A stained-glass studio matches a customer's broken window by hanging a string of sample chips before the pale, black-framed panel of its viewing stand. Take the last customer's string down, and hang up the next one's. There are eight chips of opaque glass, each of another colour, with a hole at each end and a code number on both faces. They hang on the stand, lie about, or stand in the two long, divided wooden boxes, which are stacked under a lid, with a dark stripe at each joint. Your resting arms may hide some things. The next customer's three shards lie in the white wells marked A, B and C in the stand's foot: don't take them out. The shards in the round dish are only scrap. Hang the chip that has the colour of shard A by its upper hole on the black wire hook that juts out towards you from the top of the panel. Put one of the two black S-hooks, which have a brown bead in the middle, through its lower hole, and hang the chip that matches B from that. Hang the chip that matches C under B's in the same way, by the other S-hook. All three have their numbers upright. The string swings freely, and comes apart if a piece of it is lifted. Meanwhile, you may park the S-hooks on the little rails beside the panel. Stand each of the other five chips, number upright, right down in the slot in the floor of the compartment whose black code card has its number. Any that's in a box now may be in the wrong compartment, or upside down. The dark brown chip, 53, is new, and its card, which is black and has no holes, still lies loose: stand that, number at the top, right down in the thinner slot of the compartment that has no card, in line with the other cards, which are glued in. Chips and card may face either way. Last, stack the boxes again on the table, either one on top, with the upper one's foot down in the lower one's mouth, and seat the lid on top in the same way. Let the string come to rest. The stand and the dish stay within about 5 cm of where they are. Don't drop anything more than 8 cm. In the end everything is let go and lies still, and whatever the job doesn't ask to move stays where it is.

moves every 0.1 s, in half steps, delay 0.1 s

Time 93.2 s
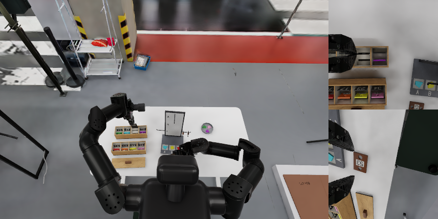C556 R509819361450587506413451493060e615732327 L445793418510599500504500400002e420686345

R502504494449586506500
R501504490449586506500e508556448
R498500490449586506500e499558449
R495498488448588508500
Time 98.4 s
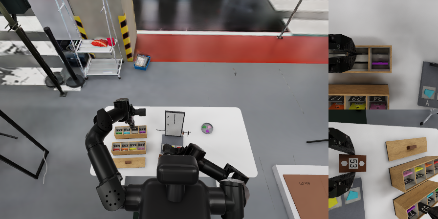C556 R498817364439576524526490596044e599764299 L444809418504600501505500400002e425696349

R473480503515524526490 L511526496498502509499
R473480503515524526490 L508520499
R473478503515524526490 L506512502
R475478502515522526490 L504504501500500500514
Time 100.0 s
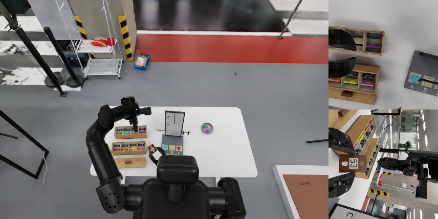C556 R481799373442512581580490559044e583772264 L454797404505599485519485403017e427686349

R482490500508508509490 L532472469490492496500
R485488505509512514490 L539468455484486494500
R479484506511514518490e471508525 L549462450485486493500
R486496501506508508490e489506531 L532472469491492495500
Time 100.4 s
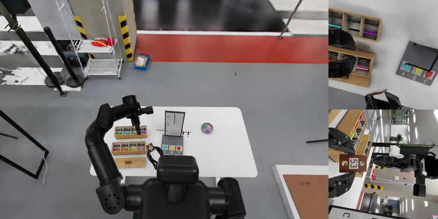C556 R479796374449501586586494551044e578773266 L460792395510597476527474407017e428683348

R482494500506504505490 L530472468491492495500
R487488502508508509490 L535470459488486495500
R486490501506508511490 L538468459488488495500
R487496499505506507490e489504531 L533472468490492496500
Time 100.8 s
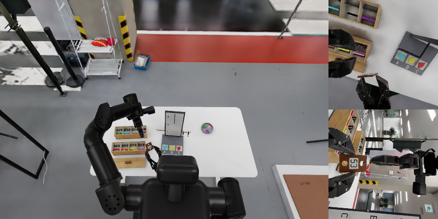C556 R476794374453494588588497547044e575774270 L466787387515594470534466412017e427680347

R492498501e505502536 L526476473491492495500
R491498498 L524480479493494496500
R495498496 L517484483494496498500
L517486486497498497500
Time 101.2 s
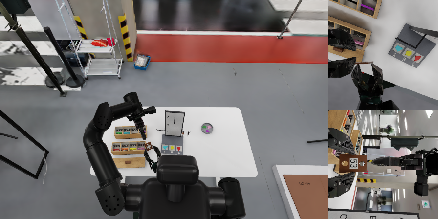C556 R475793375454492589589497546044e575774275 L469783382519592465538460417017e428678347

Re510500522 L516488488497498497500
Re513500527 L514490491497496497500
R496498499 L514490491
L512490492498498499500
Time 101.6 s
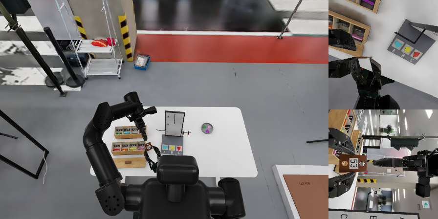C556 R475793374454492588589497546044e576774277 L471782380520591463540458418017e428678347

L512490492
L510494495
Re508498518 L507496498
Re508500518 L504496501
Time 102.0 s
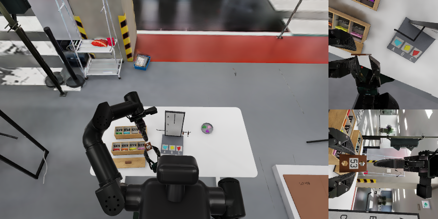C556 R475793374454492589589498546044e577774278 L472781379521590463540457419017e427677346

L504496501
L504496501
L504496501
L504498501
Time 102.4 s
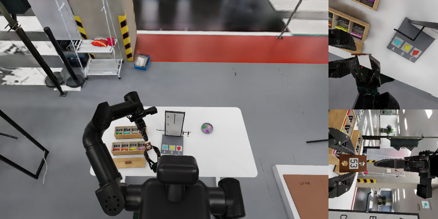C556 R475793374454492589589497546044e577774279 L472781379521590463540457419017e427677346

hold
hold
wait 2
L502514494
L505528488
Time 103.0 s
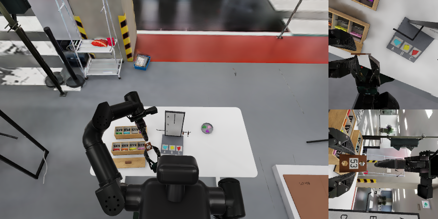C556 R475793374454492589589497546044e577774279 L473781379521591463540458418017e427678347

L507536480
L506536481
Re505498515 L503522487498498499483
Re505498515 L501508493498498499483
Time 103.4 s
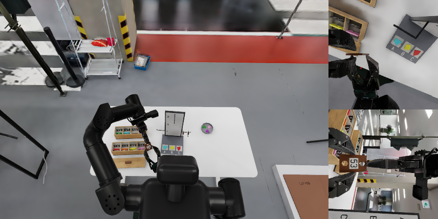C556 R476794374455493589589498545044e577774279 L474787376521590463540458419012e427680347

R496498499 L498500499500500500489
hold
hold
hold
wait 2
